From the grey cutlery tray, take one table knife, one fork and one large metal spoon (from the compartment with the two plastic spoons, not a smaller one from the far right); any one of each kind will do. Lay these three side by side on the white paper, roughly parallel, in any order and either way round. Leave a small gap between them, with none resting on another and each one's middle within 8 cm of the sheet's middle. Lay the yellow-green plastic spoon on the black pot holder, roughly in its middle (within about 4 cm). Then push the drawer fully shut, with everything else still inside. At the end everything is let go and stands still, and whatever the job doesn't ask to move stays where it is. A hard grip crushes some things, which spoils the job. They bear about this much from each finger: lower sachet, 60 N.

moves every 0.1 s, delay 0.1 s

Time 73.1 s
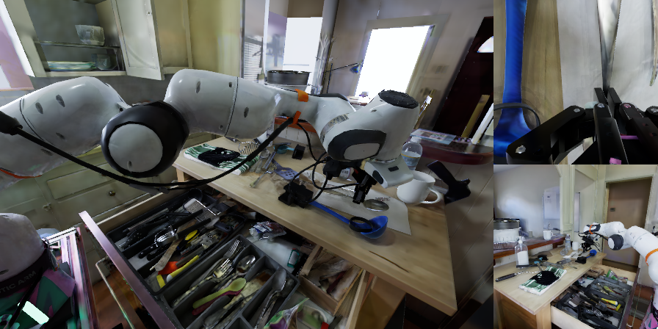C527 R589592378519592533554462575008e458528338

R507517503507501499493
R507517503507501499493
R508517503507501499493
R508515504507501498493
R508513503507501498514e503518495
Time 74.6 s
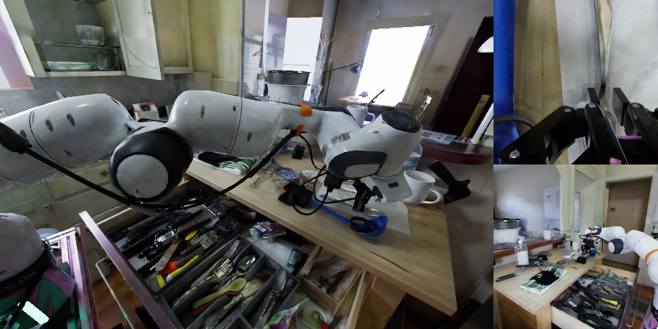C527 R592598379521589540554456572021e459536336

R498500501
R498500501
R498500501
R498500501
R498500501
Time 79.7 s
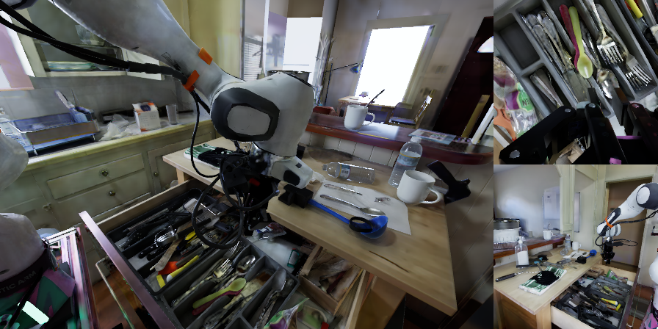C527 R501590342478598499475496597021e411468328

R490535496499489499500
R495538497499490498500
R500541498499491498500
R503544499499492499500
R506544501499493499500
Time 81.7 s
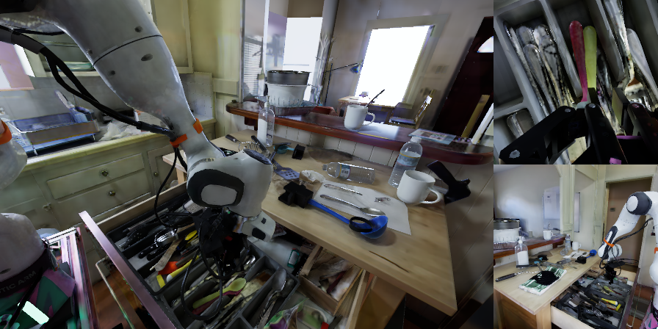C527 R486626339476597490459500591021e423475333

R519502504501498498500
R519502504501498498500
R518502503
R514502502
R509502501
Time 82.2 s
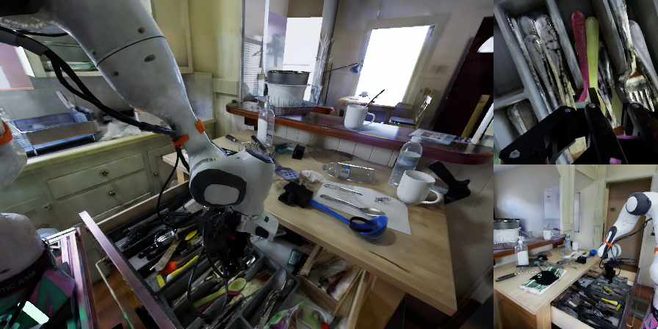C527 R489626340478597490458500591021e424475333

R504502500
hold
hold
R498498499
R498498499
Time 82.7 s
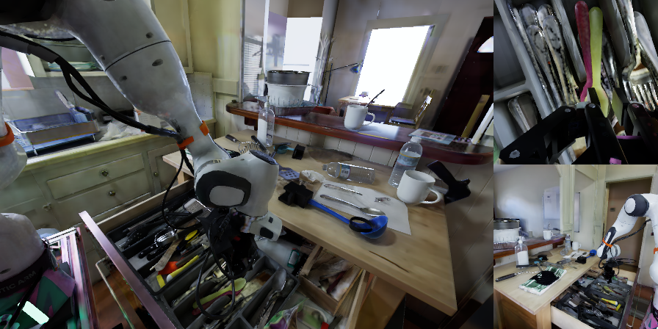C527 R491627340479597490457500590021e426477333

R498498499
R498498500
R498498500
R498498501
R498498500
R498497500
R495507499
R492516498
R490526498
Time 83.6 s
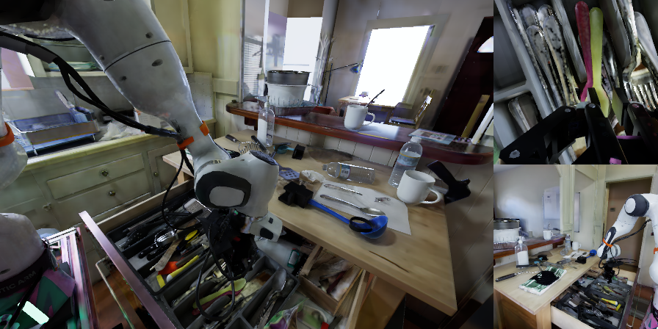C527 R491628340478597490457500590021e426477333

R490532498
R493530498
R496528499
R498524499
R499522499
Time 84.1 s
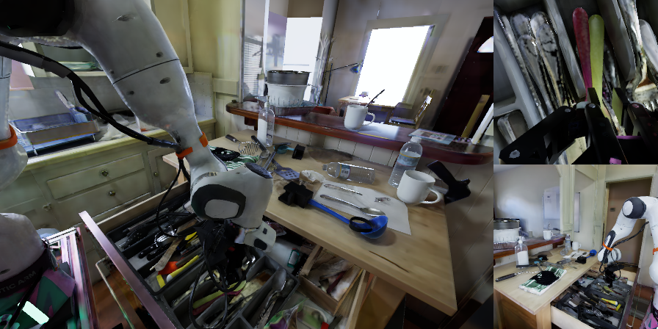C527 R487635339477597489457500590021e429480334

R499518500
R499516500
R500515500
R500514500
R500514500
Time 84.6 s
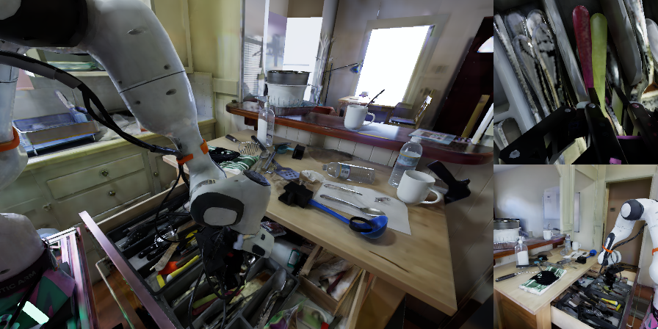C527 R486639338477597489457500590021e432482335

R499515500
R500514500
R500512500
R501509500
R501507500
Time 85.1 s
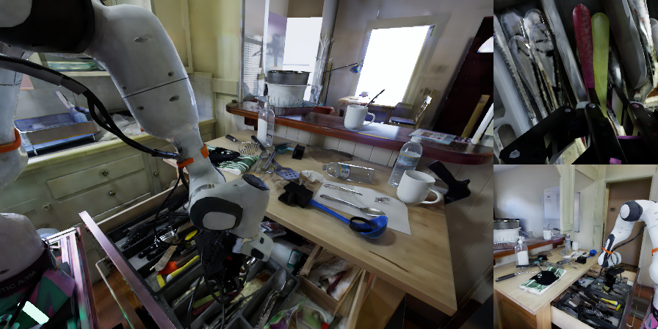C527 R486642338477597489457500590021e433483335

R502506501
R501506501
R500506501
R499505501
R499504501
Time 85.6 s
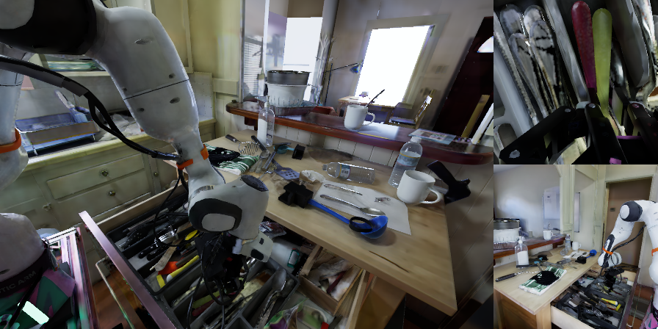C527 R486642338478597489457500590021e434483335

R499504501
R499504501
R499504501
R499504500
R499504500
R499504501
R499504501
R499504501
R499504500500500500480
R499504500500500500480
R499504500500500500483
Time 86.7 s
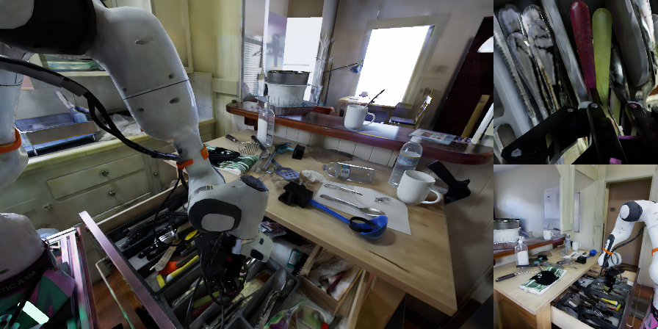C527 R486642338478597490457500590016e434483335

R499504499500500500487
R499504499500500500487
R499504499500500500487
R499504499
R499504499
R499504499
R499504499
R499497499
R499489499
R499479499
R499470499
R498456499
R495445498
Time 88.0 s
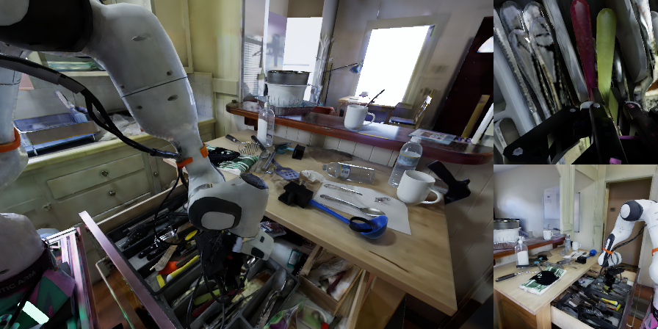C527 R487640339480597490457500591014e432482335

R493444497
R492448496
R491462495
R491475494498499502490
R491484494498499503490
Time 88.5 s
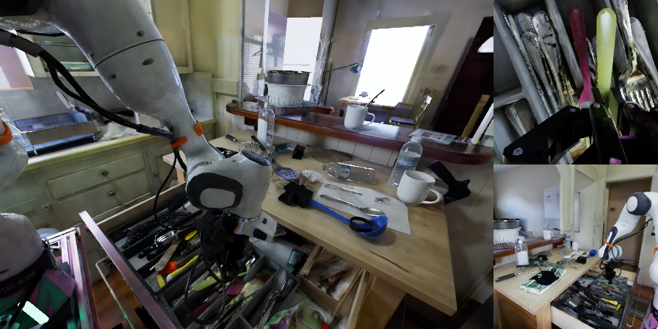C527 R488627340480598492458499591014e424475332

R492489494498499503490
R493489494498499503490
R494489494498499502490
R496489495
R498491496
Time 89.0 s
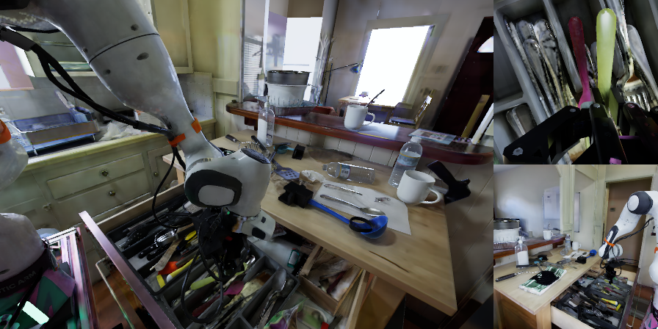C527 R487625339479597491458499591014e422474332

R498495498
R498498500
hold
R499502501
hold
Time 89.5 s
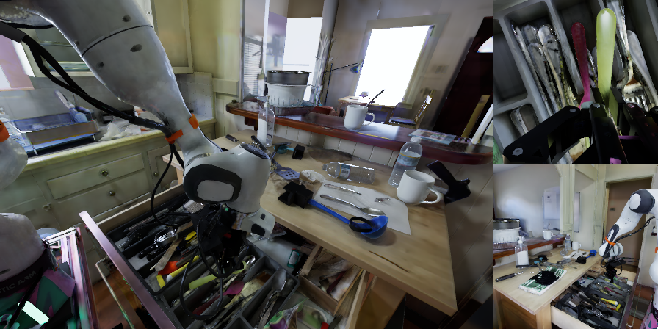C527 R486623338478597490457500590014e420473331

R502501500
R502501499
R502501500
R502501500
R502501501
R502501501
R500490504
R499478507
R495457513
R491439517500501501490
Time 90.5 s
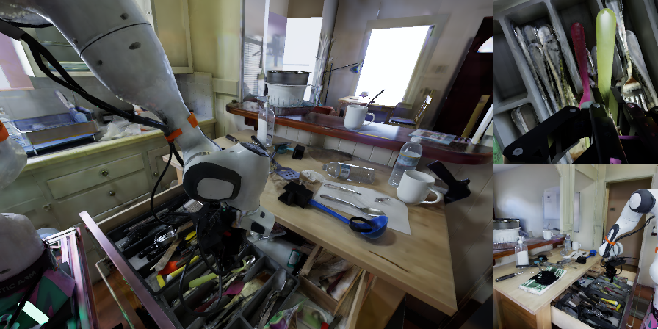C527 R486621339479597490457500590014e418472331

R489427523
R487422526
R486425533500501500490
R485430538
R485439547500502500490
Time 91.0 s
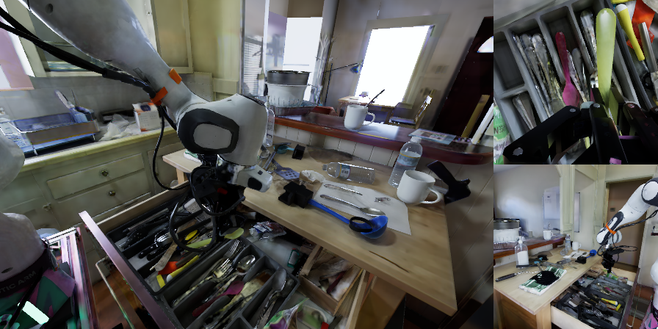C527 R483597347478597489458501591014e403465328

R486446555
R488460556
R490471556502502502490
R491479554503502503490
R494487539503502503490
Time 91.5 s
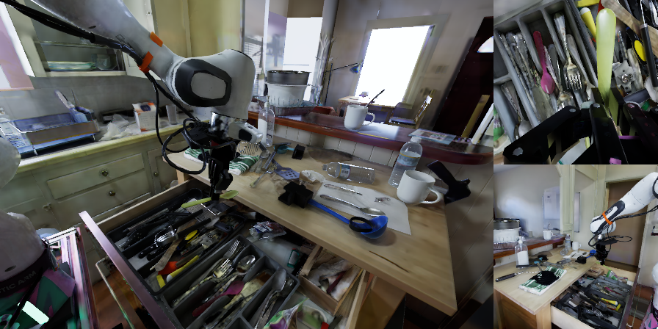C527 R479579365481597488459503591014e393462328

R495491540503502503490
R495494544502502503490
R494496553502502504490
R495498545502502504490
R496501547502502504490
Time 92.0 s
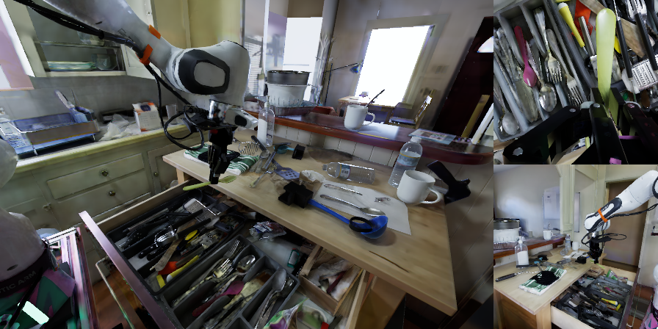C527 R477575378482598488460503592014e393463330

R497502548503502504490
R496502554503502504490
R497502544502501505490
R496503546502501505490
R496503549502502505490
